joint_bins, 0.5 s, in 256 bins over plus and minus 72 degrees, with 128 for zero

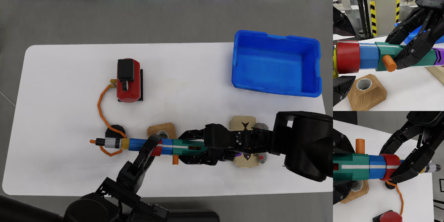R joints 70 -135 -34 -110 -68 -7 18, 379 -43 156, 2 72 -69, 100 -4 -1, 46. L joints 94 137 58 -147 27 72 31, 388 38 173, 72 -42 -55, -50 22 -84, 71. Camera 302 -1 849, 27 1 -96, 0 -100 -1

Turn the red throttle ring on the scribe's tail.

129 126 128 124 127 131 122 86 126 120 128 113 130 136 130 177
